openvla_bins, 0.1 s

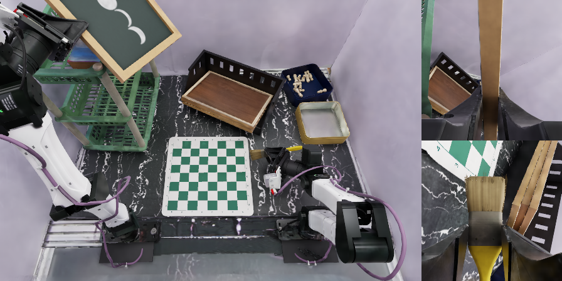R 215 57 976, -79 -18 59, -26 -78 -57, 37. L -286 -248 552, 26 -85 46, 62 -22 -76, 14. Camera 948, -2 -50 -86

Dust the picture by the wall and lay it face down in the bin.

128 128 128 128 128 128 0 134 132 130 125 129 132 0
